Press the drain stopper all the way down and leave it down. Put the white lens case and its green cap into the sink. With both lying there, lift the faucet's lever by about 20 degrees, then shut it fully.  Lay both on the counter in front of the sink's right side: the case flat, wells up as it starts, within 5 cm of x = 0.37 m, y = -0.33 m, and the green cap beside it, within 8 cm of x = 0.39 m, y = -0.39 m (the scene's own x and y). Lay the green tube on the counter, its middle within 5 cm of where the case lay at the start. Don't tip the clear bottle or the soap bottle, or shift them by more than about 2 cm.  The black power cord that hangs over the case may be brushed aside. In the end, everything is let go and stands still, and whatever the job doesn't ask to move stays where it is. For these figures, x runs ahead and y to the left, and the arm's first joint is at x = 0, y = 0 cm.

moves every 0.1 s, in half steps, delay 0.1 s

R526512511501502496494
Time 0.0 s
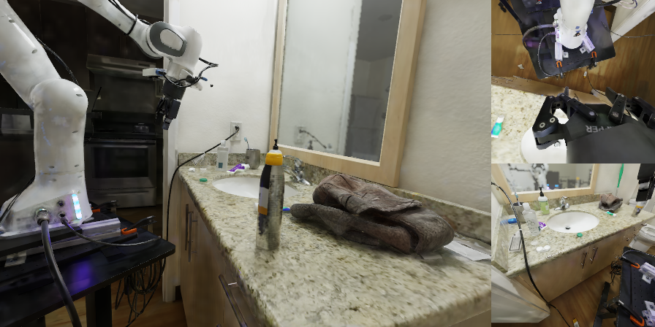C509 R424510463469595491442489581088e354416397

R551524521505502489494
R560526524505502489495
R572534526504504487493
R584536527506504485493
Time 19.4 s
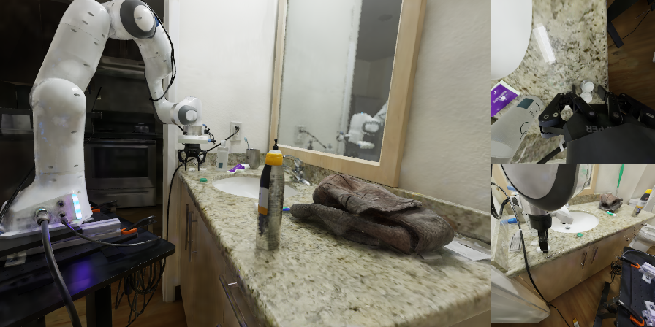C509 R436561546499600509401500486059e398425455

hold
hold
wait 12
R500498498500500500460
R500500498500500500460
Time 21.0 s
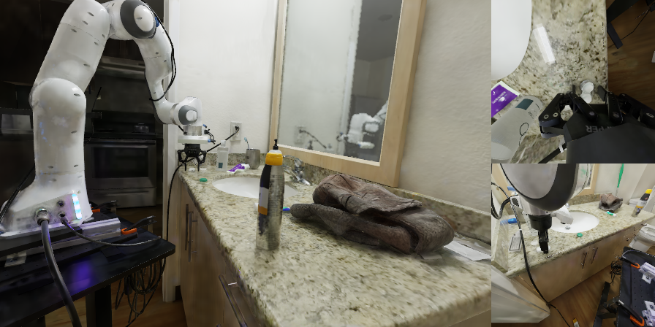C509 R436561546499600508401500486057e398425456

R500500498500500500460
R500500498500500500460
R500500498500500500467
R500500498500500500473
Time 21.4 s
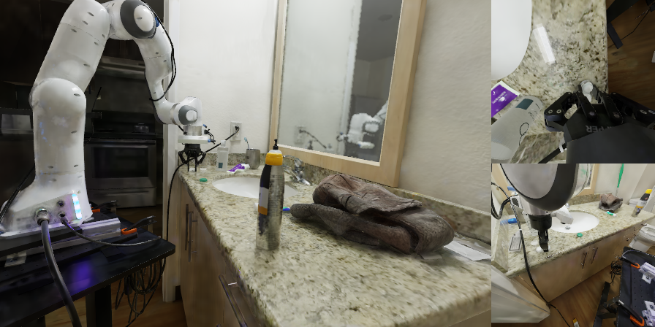C509 R436561546499600508401500486032e398425455

R500500498500500500473
R500464498498510500473
R500428498498520500490
R517392490496536501490
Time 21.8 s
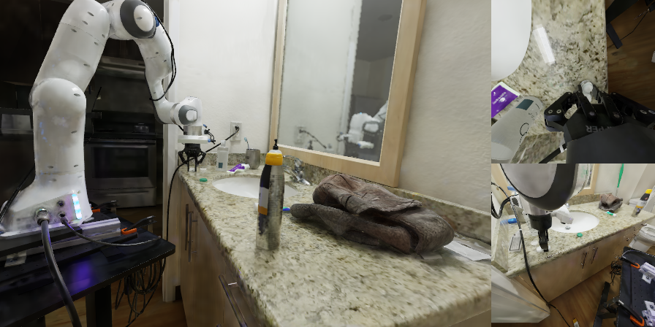C509 R437558546499600507400500491032e396423453

R529368480496546501490
R547392463498546500490
R564426451498542500490
R573462443498538502490
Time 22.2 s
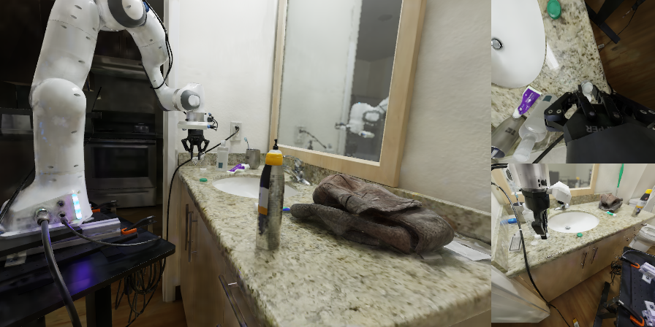C509 R445542541503600504401502512032e393420449

R551488459501528504490
R553498460501526506490
R555500460501526506490
R566500454501530504490
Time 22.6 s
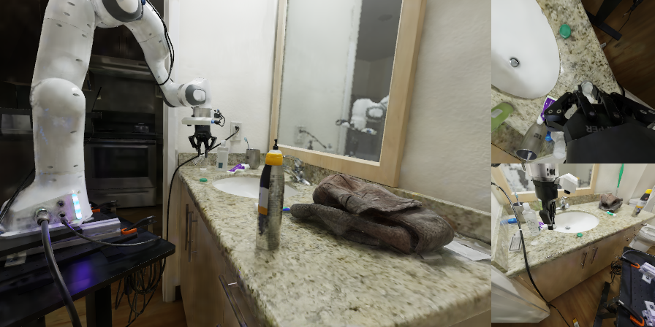C509 R453542535503600503403502523032e393419446

R554500466503524504490
R558500466503524504490
R562500465501526504490
R573502459501528504490
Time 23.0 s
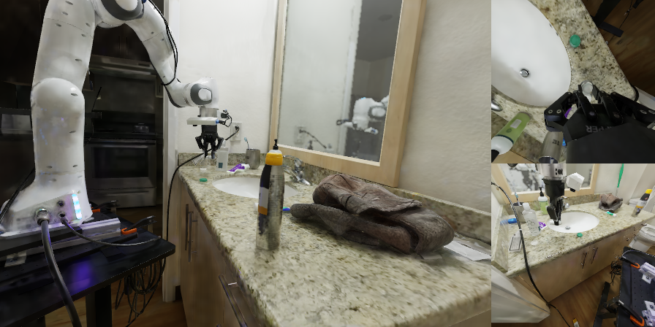C509 R463541527504600501407503536032e395419445

R559502472501522504490
R565506471501524504490
R566508469501526504490
R578508463501528504490
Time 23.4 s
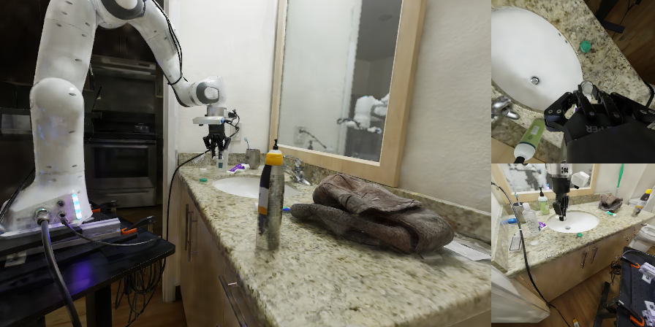C509 R473541521504600500411503546032e397419444

R563508471501522504490
R567512471501522504490
R569516470501526504490
R578518465501530504490
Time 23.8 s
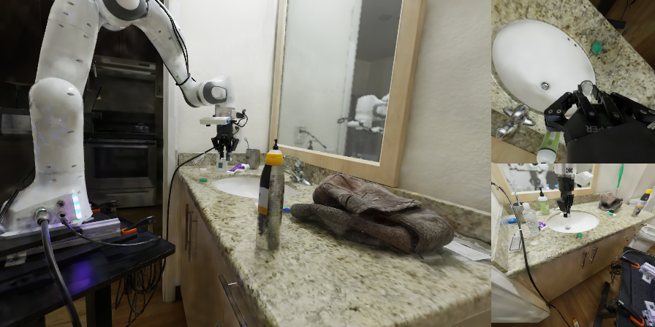C509 R481541515504600499416504554032e400421444

R563518473501524504490
R565528473501524504490
R567538474500528502490
R574546469500532502490
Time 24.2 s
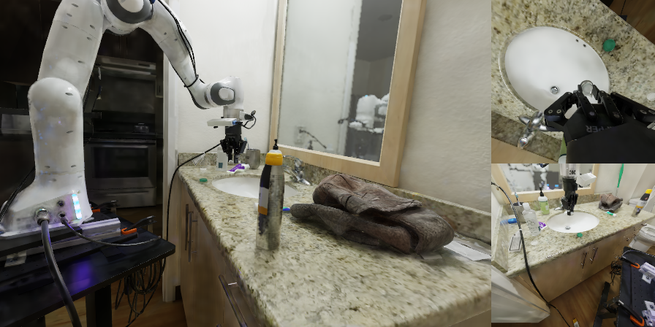C509 R490543509503600497424504564032e404423445

R559540478500524502490
R560552482500526502490
R558562484500528502490
R564574483500532502490
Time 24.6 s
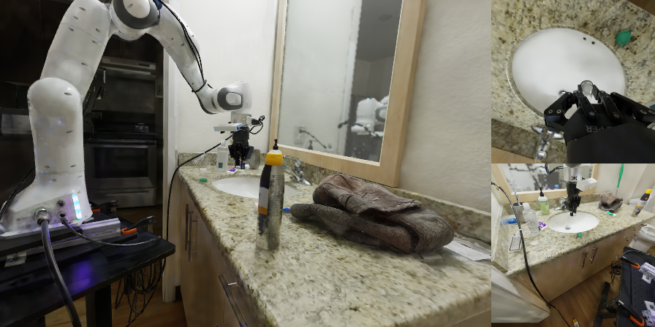C509 R499550503502600494434506575032e410427448

R553562489502524502490
R553572493504524499490
R550580497504526499490
R548582497504528499490
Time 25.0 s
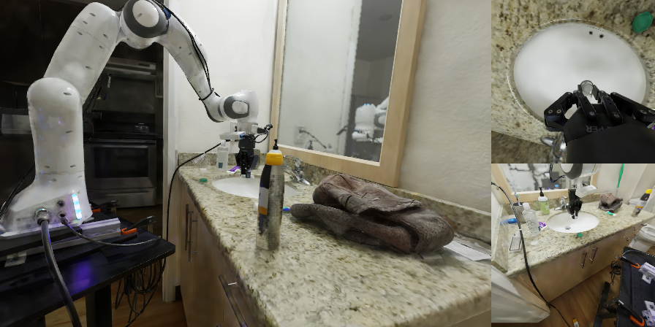C509 R504559500501600492443507582032e416433451

R550592497504528499490
R552596497504530497490
R543576502504524497490
R541576504504522497490
